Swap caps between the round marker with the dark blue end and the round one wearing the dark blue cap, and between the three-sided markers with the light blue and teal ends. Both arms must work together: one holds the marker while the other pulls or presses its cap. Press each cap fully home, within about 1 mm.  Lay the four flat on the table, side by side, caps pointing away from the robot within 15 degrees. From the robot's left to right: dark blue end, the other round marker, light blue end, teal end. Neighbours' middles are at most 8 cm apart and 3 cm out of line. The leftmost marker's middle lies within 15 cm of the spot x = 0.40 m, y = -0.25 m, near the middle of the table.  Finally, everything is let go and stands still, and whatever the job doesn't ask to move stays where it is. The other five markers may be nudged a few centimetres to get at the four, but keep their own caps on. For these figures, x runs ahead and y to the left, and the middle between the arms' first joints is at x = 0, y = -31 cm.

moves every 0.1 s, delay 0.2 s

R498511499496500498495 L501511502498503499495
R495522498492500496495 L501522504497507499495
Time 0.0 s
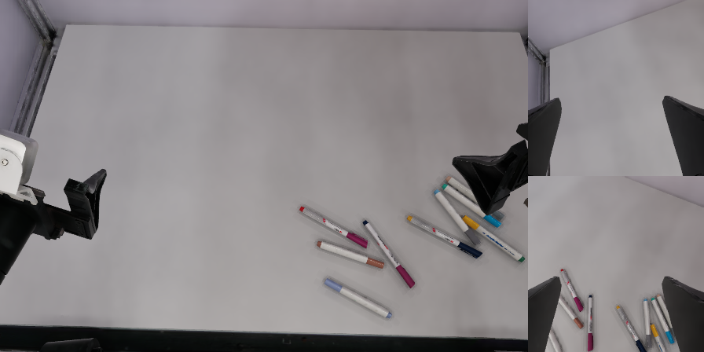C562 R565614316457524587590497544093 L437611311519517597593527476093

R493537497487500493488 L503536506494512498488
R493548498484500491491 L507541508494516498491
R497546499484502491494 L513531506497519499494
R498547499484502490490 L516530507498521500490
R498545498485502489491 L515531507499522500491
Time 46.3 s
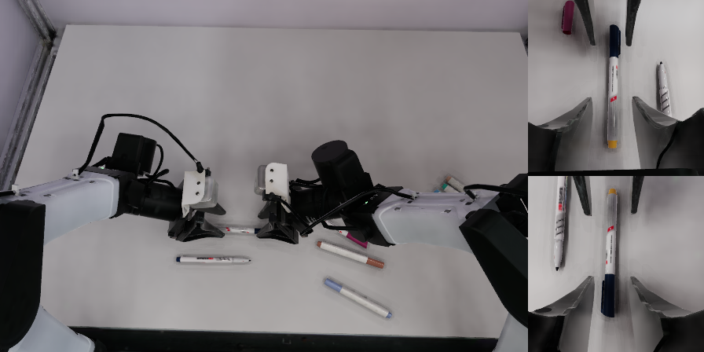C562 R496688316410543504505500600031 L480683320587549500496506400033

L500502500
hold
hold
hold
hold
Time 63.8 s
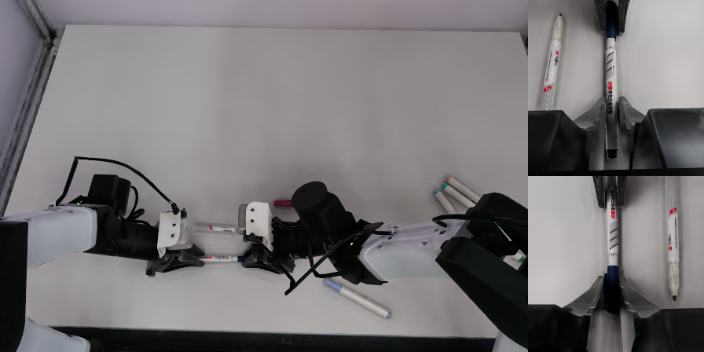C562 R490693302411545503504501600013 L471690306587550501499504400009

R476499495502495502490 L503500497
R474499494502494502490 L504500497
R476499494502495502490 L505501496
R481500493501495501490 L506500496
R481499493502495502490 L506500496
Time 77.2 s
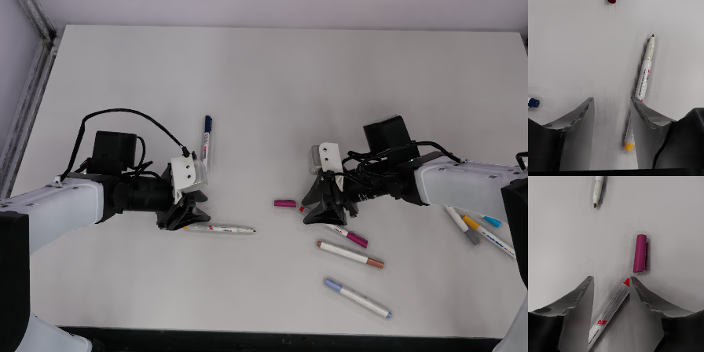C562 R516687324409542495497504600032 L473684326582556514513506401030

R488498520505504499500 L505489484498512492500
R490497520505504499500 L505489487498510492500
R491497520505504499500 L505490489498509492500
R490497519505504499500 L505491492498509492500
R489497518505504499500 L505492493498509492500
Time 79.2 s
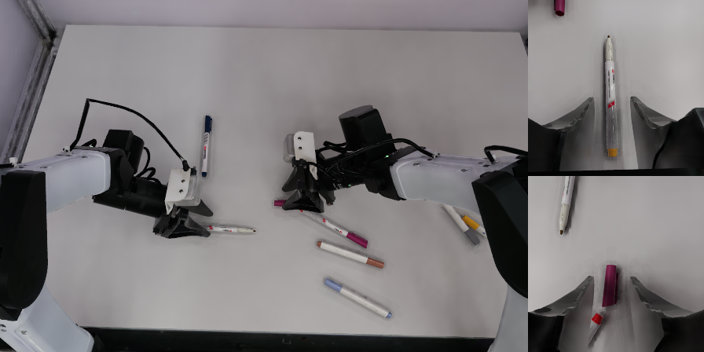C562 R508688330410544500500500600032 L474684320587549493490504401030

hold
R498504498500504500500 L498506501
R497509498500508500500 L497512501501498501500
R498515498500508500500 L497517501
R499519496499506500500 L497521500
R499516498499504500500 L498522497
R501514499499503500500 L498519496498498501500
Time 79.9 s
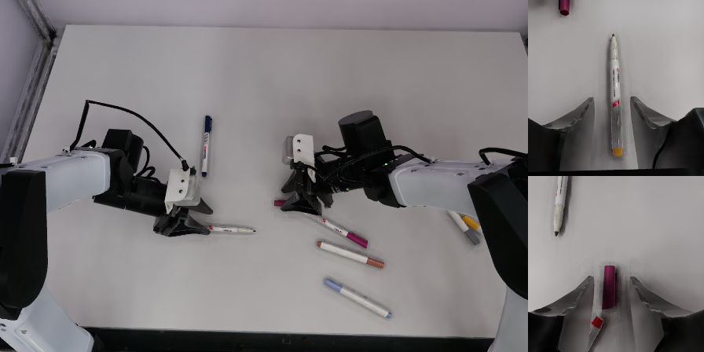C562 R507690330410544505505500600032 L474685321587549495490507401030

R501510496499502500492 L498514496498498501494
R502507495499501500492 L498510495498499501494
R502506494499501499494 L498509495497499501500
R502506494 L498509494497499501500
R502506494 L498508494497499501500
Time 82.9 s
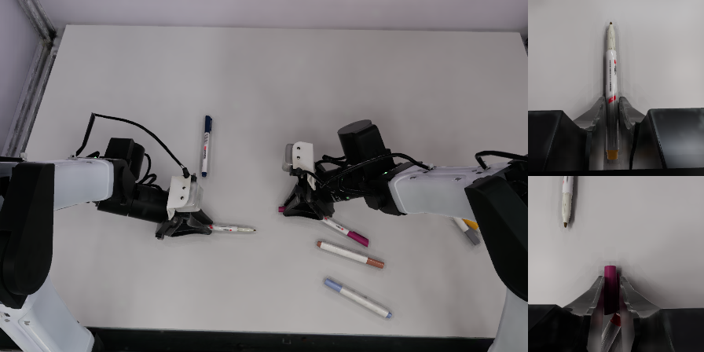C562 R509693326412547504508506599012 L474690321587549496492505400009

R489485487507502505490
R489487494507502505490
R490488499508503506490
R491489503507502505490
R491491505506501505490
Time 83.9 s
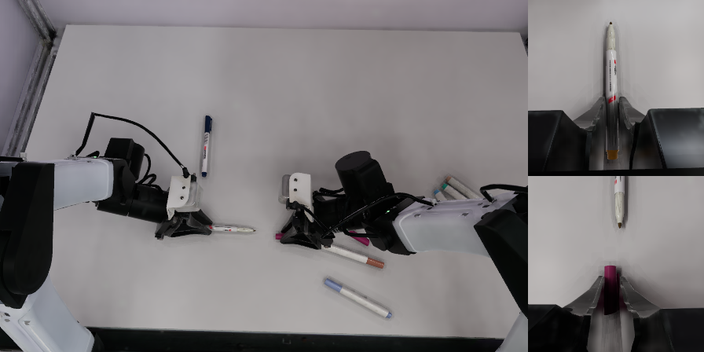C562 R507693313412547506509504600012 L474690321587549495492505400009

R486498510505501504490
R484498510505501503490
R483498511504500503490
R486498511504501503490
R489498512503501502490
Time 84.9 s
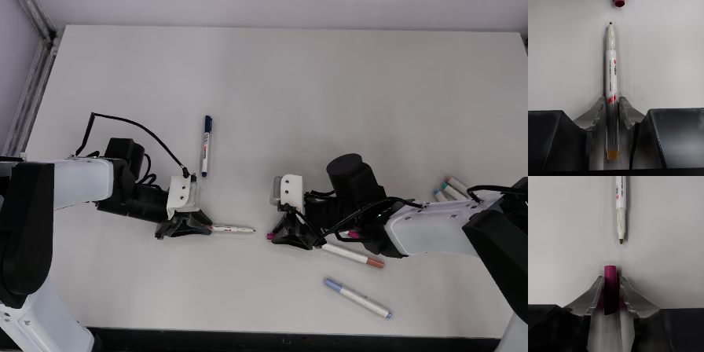C562 R503693313411545506509503600012 L474690321587549495492505400009

R495498507503501502490
R498498505
R499498504
R499498503
R500498502
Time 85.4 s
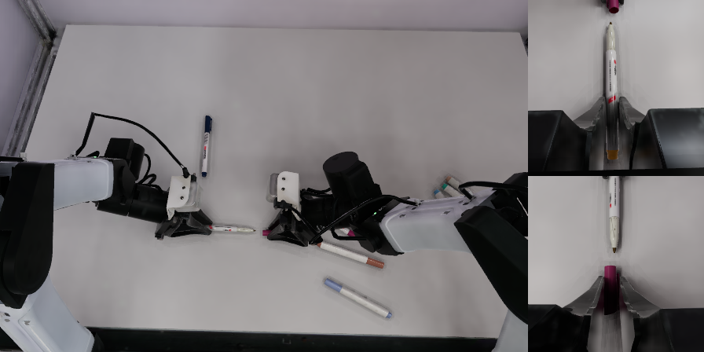C562 R501693315411544507509502600012 L474690321587549495492505400009

R500498502
R500498502
R500498502
R500498502
R500498502
R500498501
R500498501
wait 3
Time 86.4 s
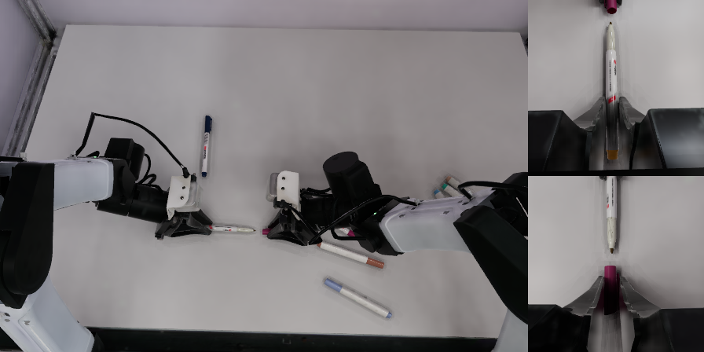C562 R501693315411544508509501600012 L474690321587549495492505400009

hold
R497499500
R494499501
R492499501
R490499501
R491499501
R494499500
R496499500
R497499500
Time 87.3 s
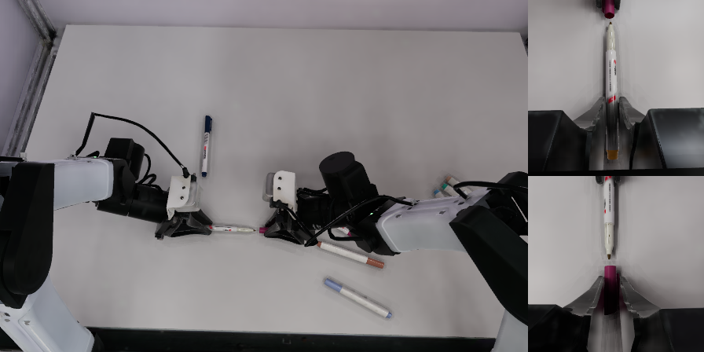C562 R499693316411544509510499600012 L474690321587549495492505400009

R497499500
R497499499
R497499499
R498499499
R498499499
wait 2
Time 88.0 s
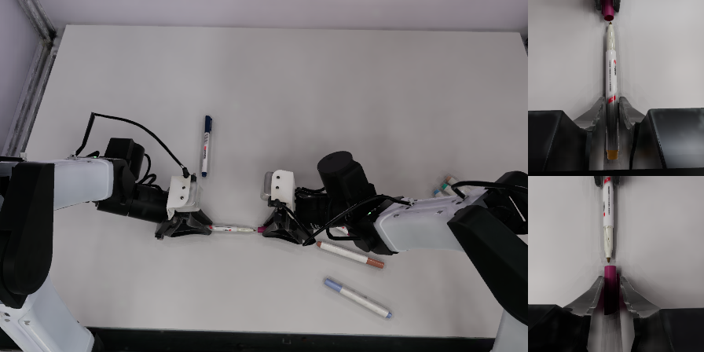C562 R499693316411544509510500600012 L474690321587549495492505400009

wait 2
R498499499
R495499499
R490499499
R486499500
R484500501
R483499501
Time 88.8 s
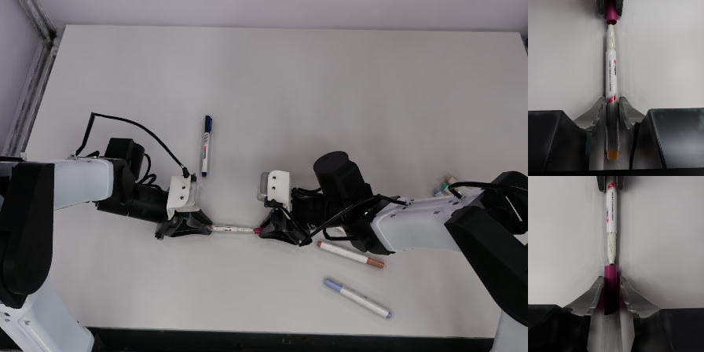C562 R497693316411544508509500600012 L474690321587549495492505400009

R482499501
R482499501
R483499501500499500490
R483500501
R483500501501498500490
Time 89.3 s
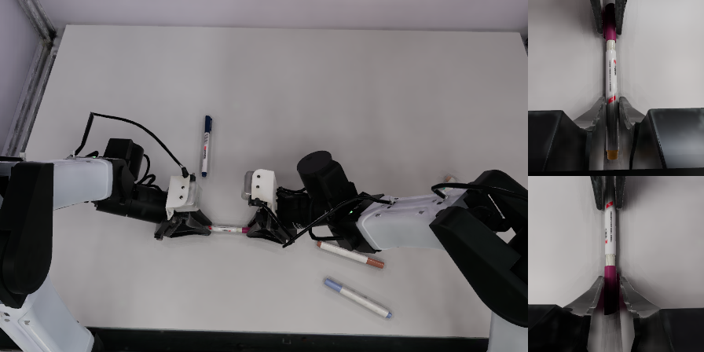C562 R491693316411544508509501600012 L473690320587549495492504400009

R483499500502497501490 L502501502
R480500500502497501490 L502501501
R479500499503496502490 L503501501
R480500499503496502490 L504501501
R479499499504496502490 L505501501503502500492
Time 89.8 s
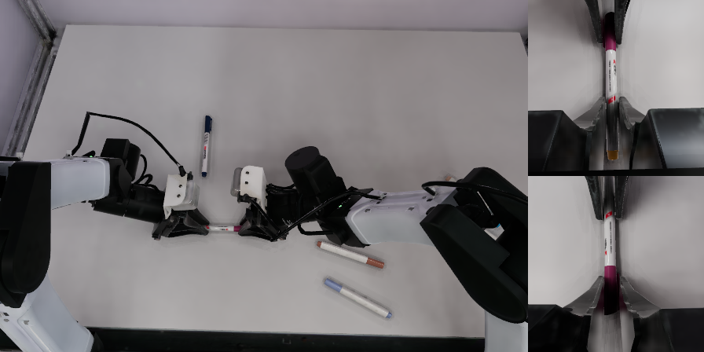C562 R487693317411546506508503600012 L472690321587549496494503400009

R480500498504496502490 L506501500503502500492
R482500497505497503490 L507501500503503499492
R482500497505497503490 L507501500503503499492
R482500497506497504490 L508501499503503499492
R486500497506497504490 L507501499503503500492
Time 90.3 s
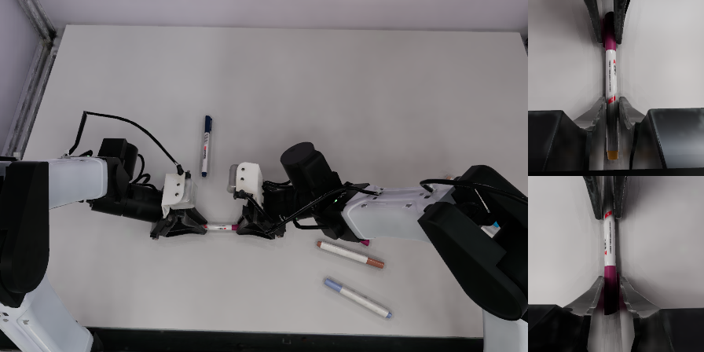C562 R487693318412547504507505600012 L471690321587550497495502400009

R490499497506498504490 L507501499503503500492
R492500497506499503490 L507501499503503500492
R493500497506499503490 L508501499503503499492
R496500497506499503490 L508501500503503499492
R499500497505500503490 L508501499503503499492
R502500496505500503490 L508501499503503499492
R501500496505500502490 L507501500503503500492
R501500496504500502490 L507501500503503500492
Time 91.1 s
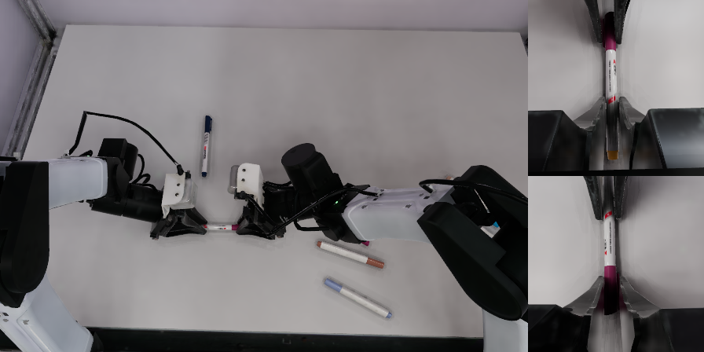C562 R486693318411546505507504600012 L471690321587550497495502400009

R501500496 L507501499503503500492
R501500496 L508501499503503499492
R501500496 L508501500503503499492
R501500496 L508501499503503499492
R501500497 L508501499503503499492
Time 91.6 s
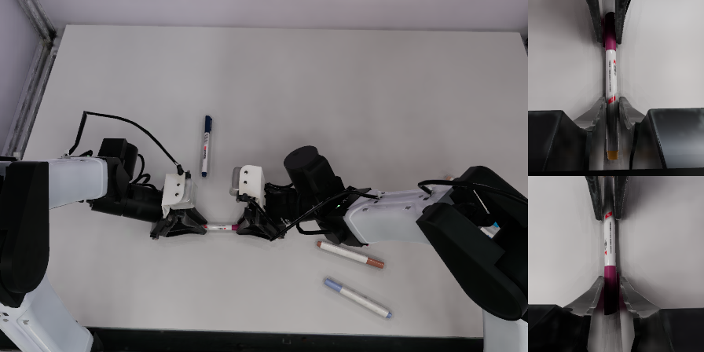C562 R487693317410544506507502600012 L471690321587550497495502400009

R501500497 L507501500503503499492
R501500497 L507501500503503500492
R501500497 L507501499503503500492
R501500497 L507501499503503500492
R501500497 L508501499503503499492
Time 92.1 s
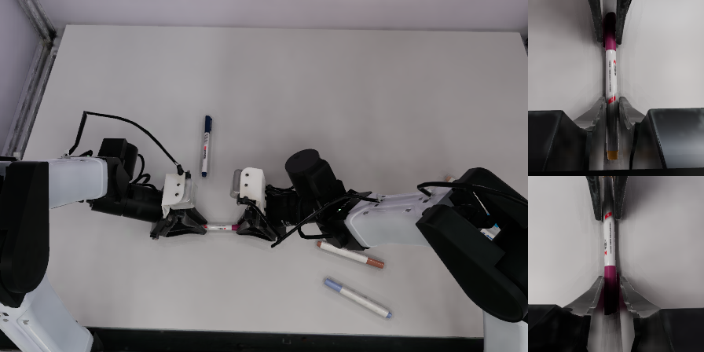C562 R487693317410543508508499600012 L471690321587550497495502400009

R501500497 L508501499503503499492
R501500497 L508501500503503499492
R501500497 L508501499503503499492
R501500498 L507501500503503499492
R499500499498500499520 L503500500503503500492
R498500500498500499520 L500500500503503500492
R507495500499500499518 L500485500503503500492
R517489505 L500469500502502499492
R526484507 L501455501
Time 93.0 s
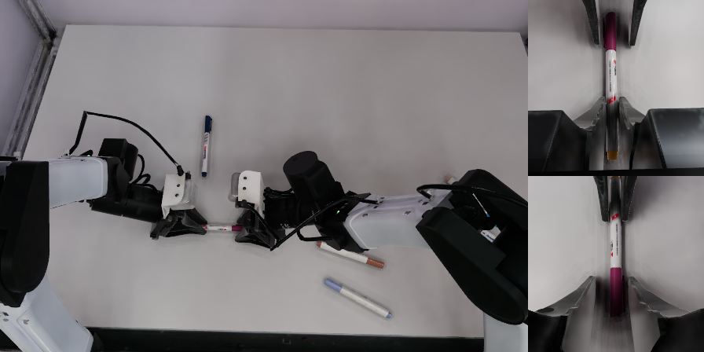C562 R486693316410544506506500600030 L471690321587550496494503400009

R524483508 L502452506506501498492
R527475513502501502500 L505455513510501495492
R530469513503501503500 L507464515512501493492
R528470511503500503500 L508472514511501493492
R519476511503500504500 L508474515512501492492
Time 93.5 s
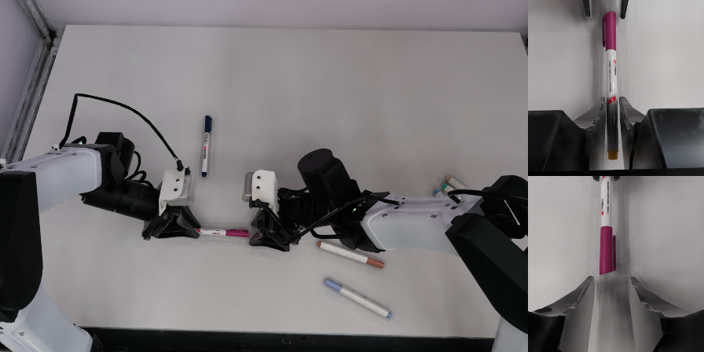C562 R494690314412547505507503600031 L469684317583555491493494400009

R508485510503499503500 L508474517513500492492
R503495507502499502500 L509474518513500492492
R502497508 L509475518513500492492
R501495510503501502500 L509479516511500492492
R501495511503501503500 L508486511507500492492
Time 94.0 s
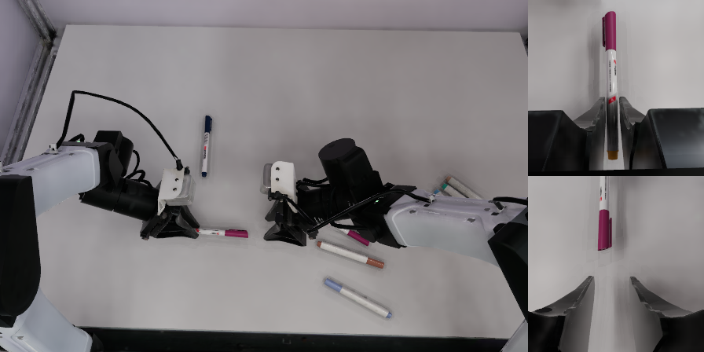C562 R499684314411546505507503600031 L469682317583555492493496400009

R512495512503505500500 L508493509503496494492
R522495513502508497500 L507497510500491496492
R534496512502513493500 L506499513499485498492
R542495511502516489500 L506502513497481499492
R539498510501515489500 L506504512495482499492
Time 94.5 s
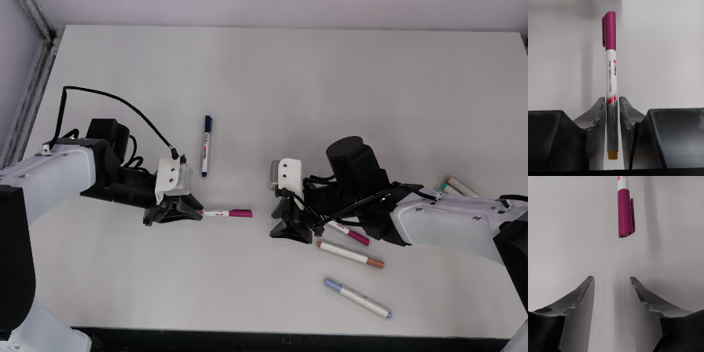C562 R503684316412547507510503599031 L471677323586551501496508400009

R542501511500516487500 L505505516495480500492
R545506510498517486500 L503507519495478501492
R545509508497517486500 L501509517496479502492
R548507508496518485500 L500508521497477502492
R550506508496518485500 L499507524497476503492
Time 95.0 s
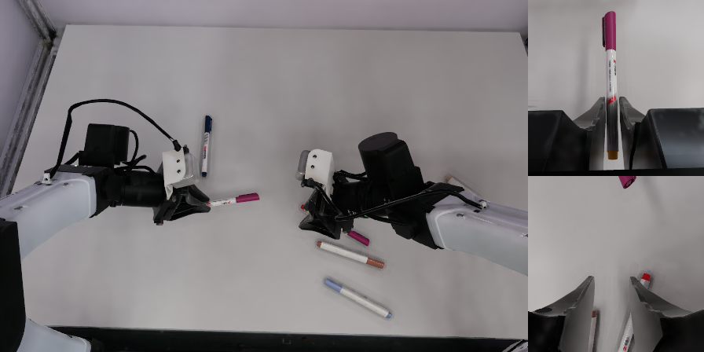C562 R519682318421557523528501596031 L474676327586548517517505402009

R547506507496517486500 L499508523497476503492
R549507506495517486500 L499507524498475503492
R550507505494518485500 L498506524499474502492
R547508504494517486500 L497506523499475502492
R549506505494517486500 L496504525499474502492
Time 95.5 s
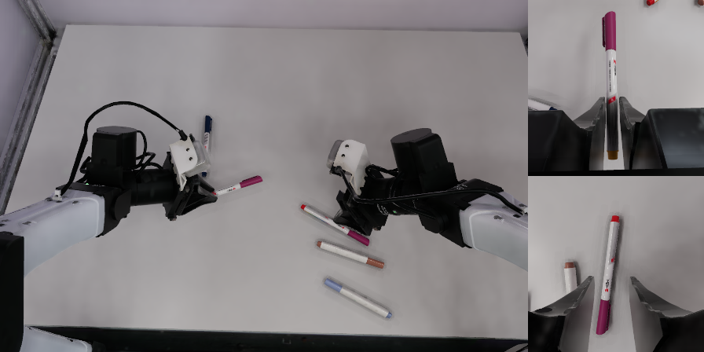C562 R533681321433566533544501590031 L476677332581550532534504406009

R550504506494517486500 L495503526500472502492
R547502507494516487500 L495504524500474502492
R548499508494517487500 L494506523500473501492
R548496510494517487500 L493506525500472501492
R545495511495516488500 L493507524500473501492
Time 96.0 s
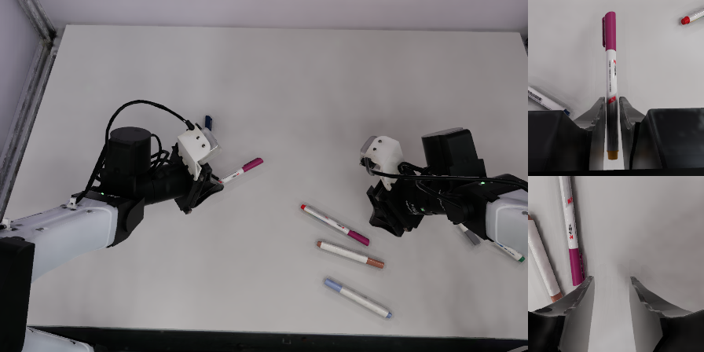C562 R549684321449578537561502579031 L478677338571551548553504416009

R547495510494516488500 L493509524499472501492
R549497509493516487500 L492511525498471501492
R546499507492515488500 L492510524499472501492
R548501507490516488500 L492507527500471501492
R549504505488516488500 L492502531502469500492
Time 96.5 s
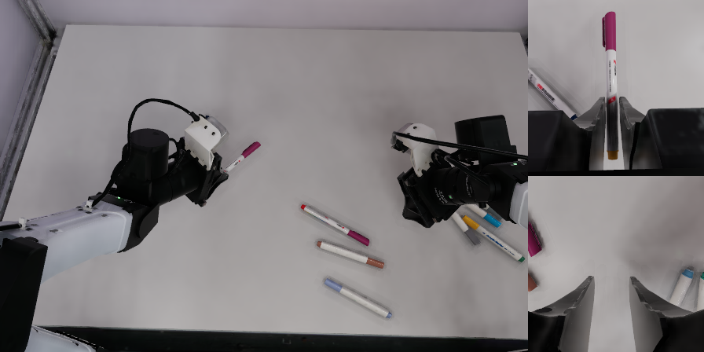C562 R565682324465585540575500566031 L479678343559553561570505429009

R543505503489514490500 L492498532503472500492
R541504503490513490500 L493497534504470500492
R538503501490512491500 L492497535504467500492
R529502501492509492500 L493500535503465499492
R520502501494506494500 L492502533503463499492
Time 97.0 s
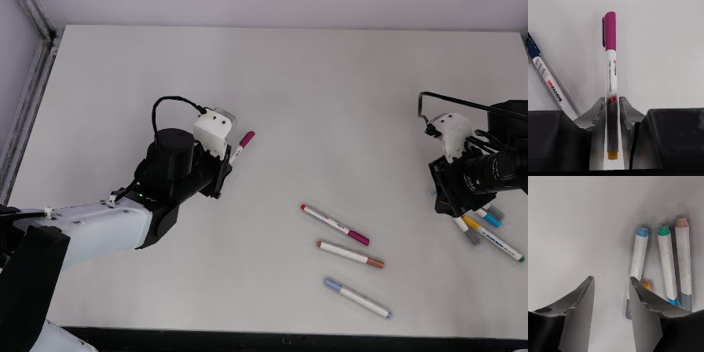C562 R579682326478591536586500552031 L480679349542555572585506447009

R511503499495503495500 L489509527503462499492
R507502500496502496500 L486516521502462500492
R507502502497502496500 L484521514502465500492
R507501502498502496500 L482522510502468501492
R506501502498502497500 L481514508503475501492
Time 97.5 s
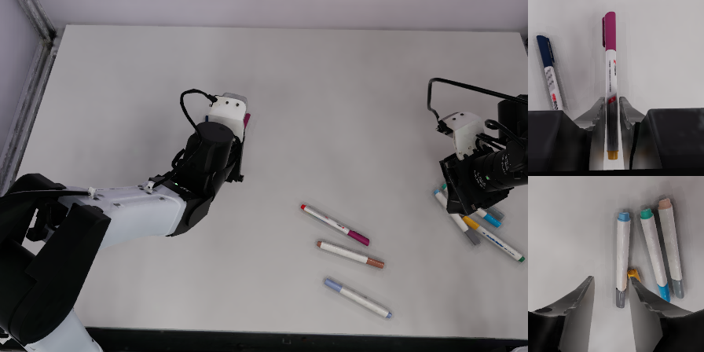C562 R584682326483593532588500547031 L483681357518555582596506474009

R504501500499501498500 L483506508504481500492
R502501500 L486500508505486500492
L488499507505488500492
L489500507504490500492
L490500507504490500492
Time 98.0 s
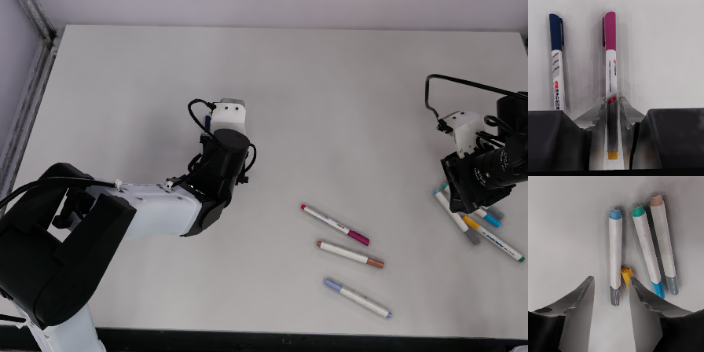C562 R585682326486594531588498547031 L481686357505556583599507489009

L492505506504492500492
L493508505504493500492
L495509504503495501492
L496509502502497501492
L496506501502497501492
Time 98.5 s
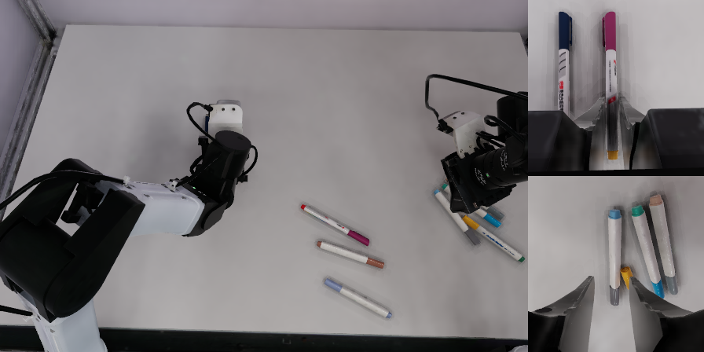C562 R585682326486594531589498546031 L479688358500554584600507496009

L497503500
L496503498501498501522
L496502498500498501522
L496503498500499501519
L495503497
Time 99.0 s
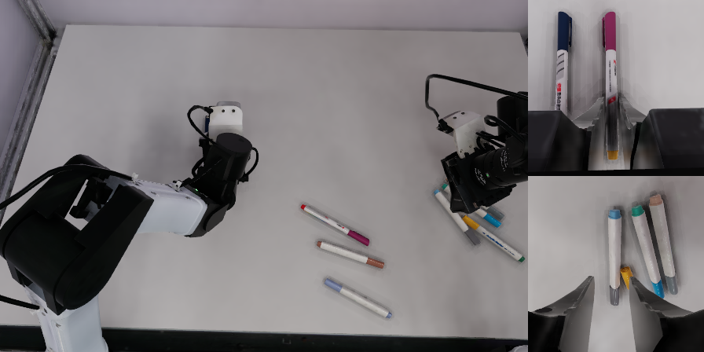C562 R585682326486594531589498546031 L479689359499553585600507497019

L496503497
L496504497
L496504496
L497504496
L497504497
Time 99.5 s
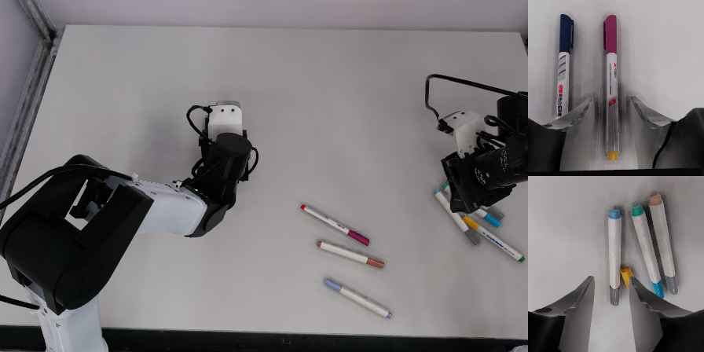C562 R585682326486594531589498546031 L479689359498552586600506498030

L499495499
L500487500
L500482500500504501500
L501476501500508500500
L499470499501514500500
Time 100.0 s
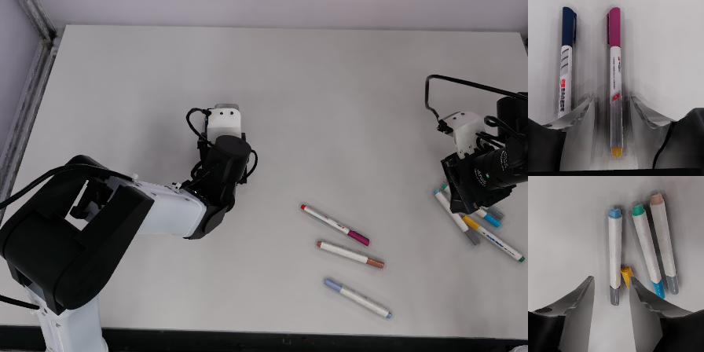C562 R585682326486594531589498546031 L478690358498553585600507498030

L498466496501520499500
L487472487501524500500
L481478480501528500500
L477486472501530500500
L478487471502532499500
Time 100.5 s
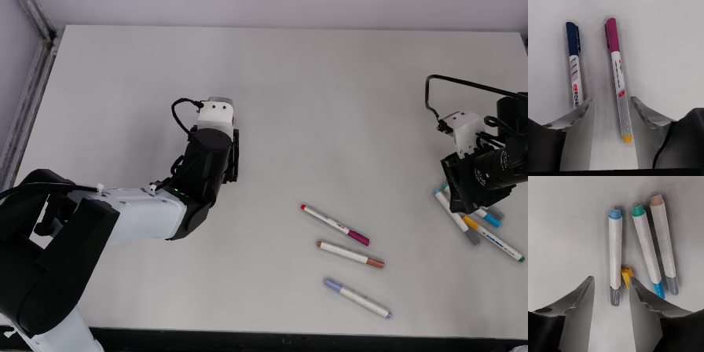C562 R585682326486594531589498546031 L475683356510553584598507484030

L490484479504527498500
L492483479505528498500
L491483477505529498500
L493486478504526498500
L487487475504526498500
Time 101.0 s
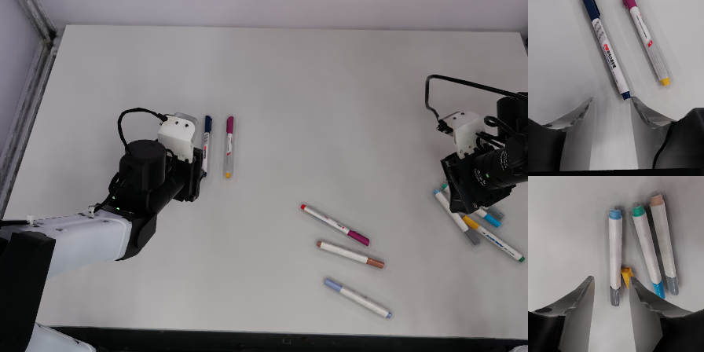C562 R585682326486594531589498546031 L463683347530555578592506461030

L488490470503529498500
L492494471502526498500
L488495468501527498500
L490495465501530498500
L493495467501528498500
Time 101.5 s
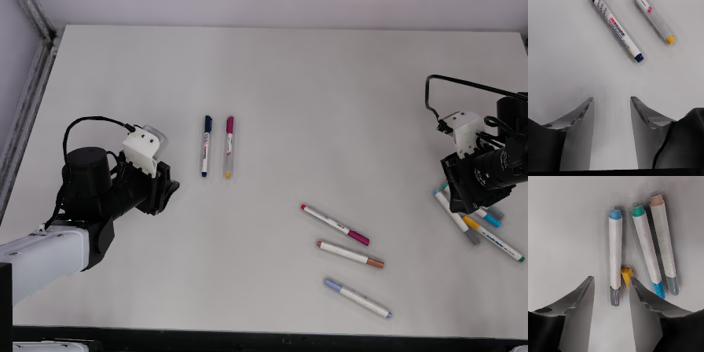C562 R585682326486594531589498546031 L452680340547553571581506442030

L492493469501526497500
L498488473503526496500
L497485476504524496500
L496485479504521495500
L502487482503518495500
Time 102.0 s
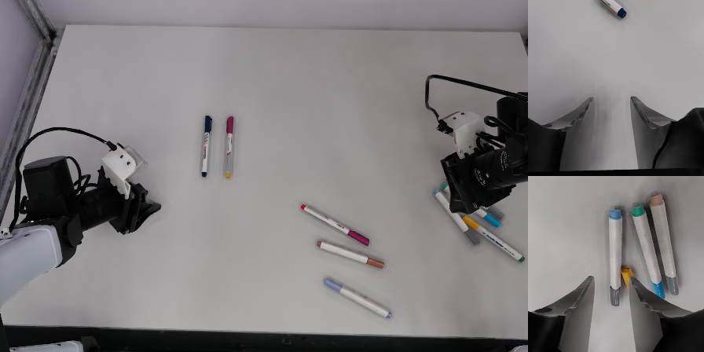C562 R585682326486594531589498546031 L445682332560555558567505426030

L505489483502516494500
L505490485501514493500
L503490486500512493500
L502488488501511493500
L503487488501510493500
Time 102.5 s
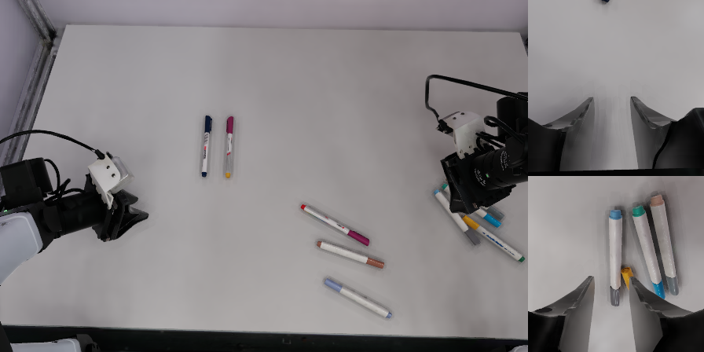C562 R585682326486594531589498546031 L442682327567555550556507418030

L503487488501510492500
L504487490501508492500
L506487493501507491500
L508486495502505491500
L509485497502504491500
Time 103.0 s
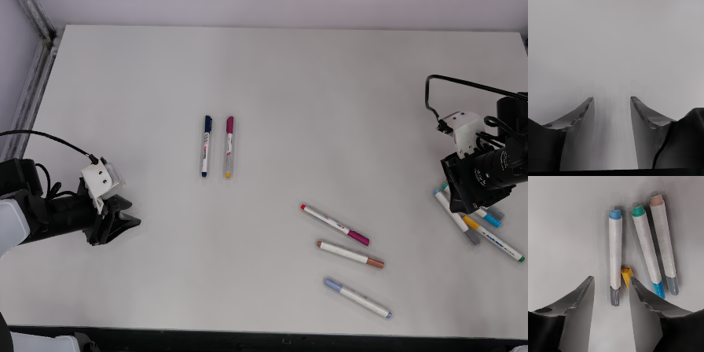C562 R585682326486594531589498546031 L439682325570556544550507413030

L508485498502502491500
L508485499501502491500
L507486499501502492500
L506488500501501493500
L505493498501501495500
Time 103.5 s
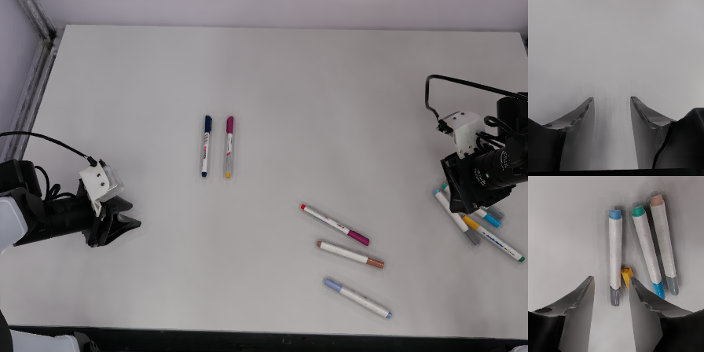C562 R585682326486594531589498546031 L440681324572554543547506412030

L504497498500500497500
L502499498
hold
hold
hold
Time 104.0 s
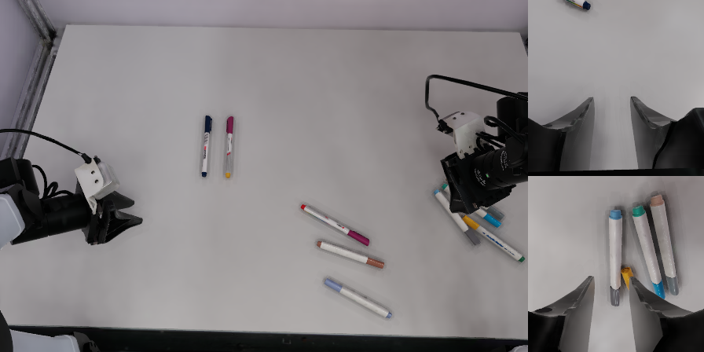C562 R585682326486594531589498546031 L441678324576550543547505412030

R501509499
R503519498500501500500
R503527498
R504531500
R502528504
R501524506
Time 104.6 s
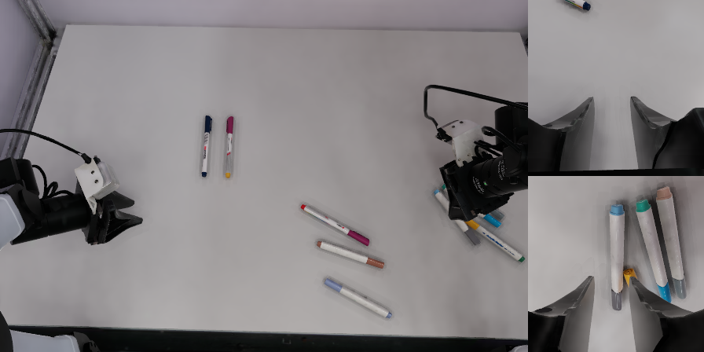C562 R586687324486594530589498546031 L441678324576550543547505412030

R500517507
R500515505
R500512501499500500487
R500507502499500500487
R500504503500500500491
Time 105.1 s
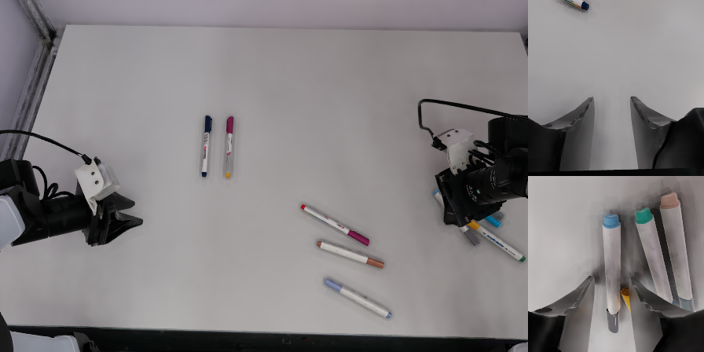C562 R586694324486594531589498545029 L441678324576550543547505412030

R500504502
R500504502
R500504501
R500504500499500500481
R499504500499500500481
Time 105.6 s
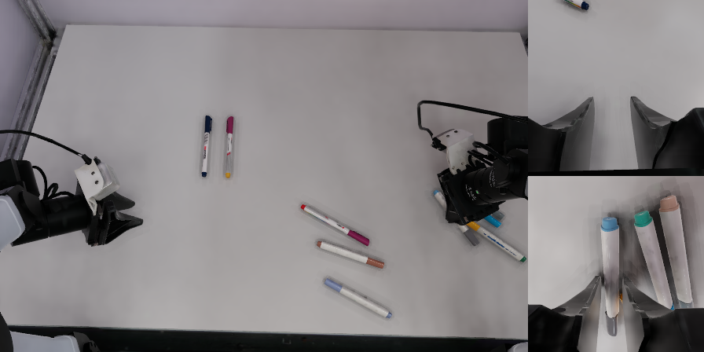C562 R586694325486594532589497545018 L441678324576550543547504412030

R499504499498500500488
R499504499498499500489
R499504499498499500490
R499504499499500500489
R499504499
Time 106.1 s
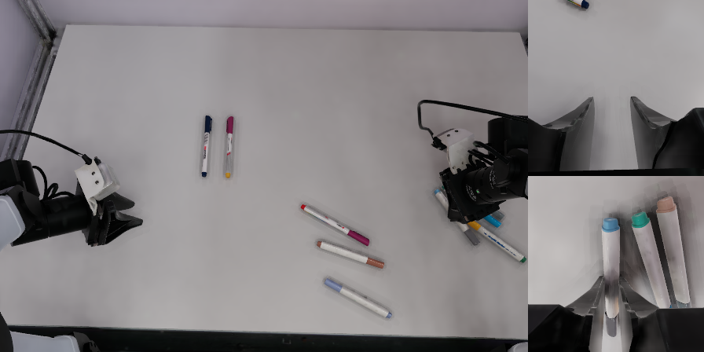C562 R587694325487594532589497545011 L441678324575550543547504412030

R499504499
R499479499
R499455499
R499456499
R499461501
R499475496
R498485493
R499487496
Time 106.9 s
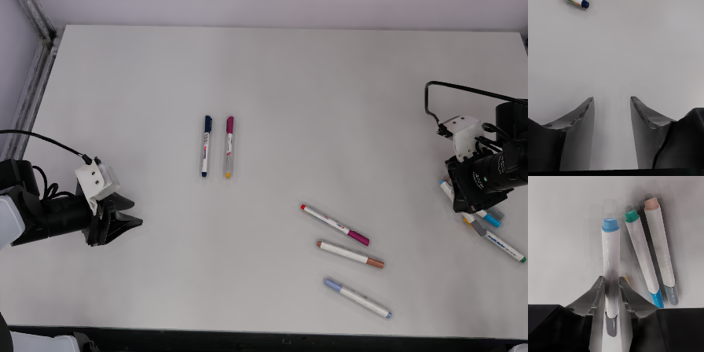C562 R587687326487594531589498545011 L441678324575550543547504412030

R499486499
R499486501
R499488503
R500493504
R500498502
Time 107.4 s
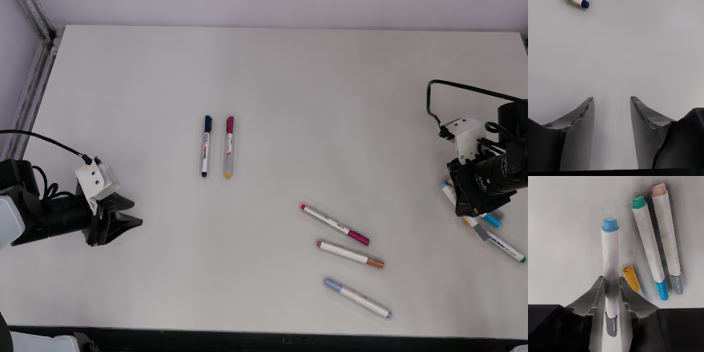C562 R587684324486594530589498545011 L441678324575550543547504412030

hold
hold
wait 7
R488502501499496500490
R475501501499492500490
R461502502499488500490
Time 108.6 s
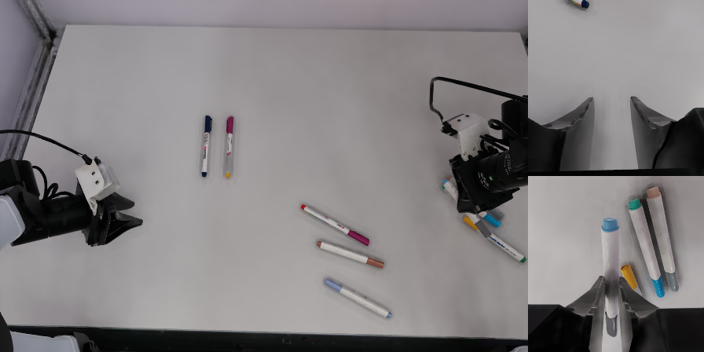C562 R586683325487594532589498545011 L441678324575550543547504412030

R455502501499487500490
R458504500499488499490
R460504501499489499490
R460503502499489499490
R460503504500489499490
